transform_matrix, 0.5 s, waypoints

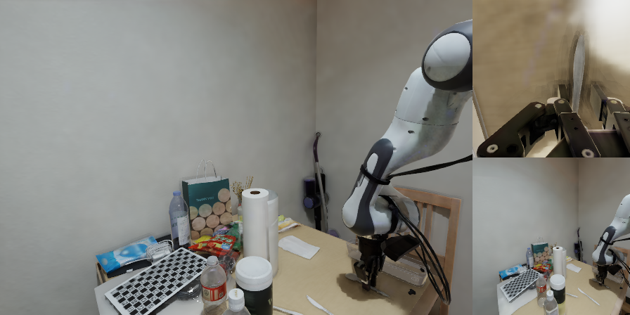R 470 -245 15, -1 0 -100, 10 100 0, 30. Camera 175 471 539, 80 -58 -15, -59 -80 -4
matrix: -0.995 0.098 -0.009 0.470 0.098 0.995 0.003 -0.245 0.009 0.002 -1.000 0.015; gripper: 0.030

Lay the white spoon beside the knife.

matrix: -0.995 0.103 -0.005 0.470 0.103 0.995 0.004 -0.247 0.005 0.003 -1.000 0.015
